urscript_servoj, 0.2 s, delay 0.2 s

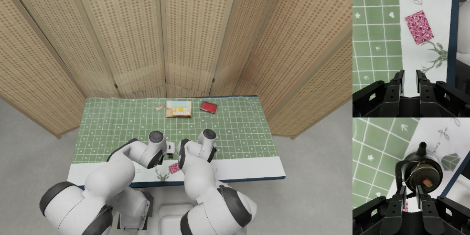R joints -29 -32 61 -170 55 135 -1, 260 -131 109, -10 11 -99, -89 -46 4, 18. L joints -27 -29 -7 -173 -6 144 16, 253 93 152, 0 0 -100, -100 -1 0, 20. Camera -87 -7 1261, 49 1 -87, 3 -100 0
servoj([-0.4991, -0.5502, 1.0571, -2.9606, 0.9656, 2.3554, -0.0225]) # right
rq_move(202) # right
servoj([-0.4634, -0.5123, -0.1201, -3.0273, -0.0978, 2.5191, 0.2843]) # left
rq_move(196) # left

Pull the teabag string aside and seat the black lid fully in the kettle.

servoj([-0.4359, -0.6413, 1.0060, -3.0097, 1.0200, 2.3085, -0.0724]) # right
rq_move(201) # right
rq_move(195) # left
